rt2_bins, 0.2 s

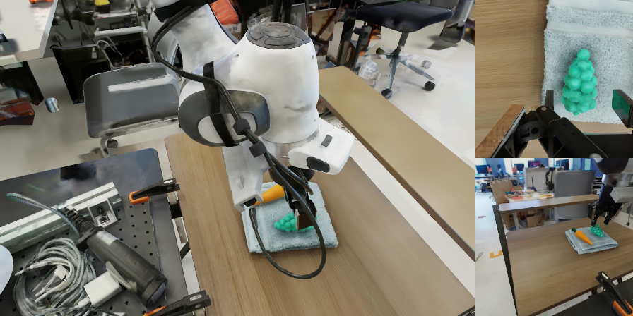R 567 -20 60, 19 -2 -98, 8 100 0, 64. Camera 364 -329 531, 20 70 -69, 96 -27 0

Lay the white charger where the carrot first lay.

0 106 126 141 128 137 137 79
